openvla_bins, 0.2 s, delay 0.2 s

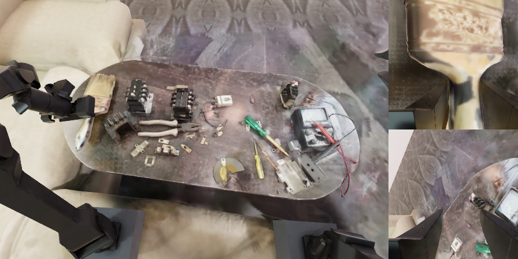R 372 -129 374, 4 -42 91, 47 81 35, 39. L -363 -46 645, 31 18 93, 95 -10 -30, 30. Camera 590, 0 -44 -90

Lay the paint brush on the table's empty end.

128 128 128 128 128 128 116 128 128 128 130 129 128 139
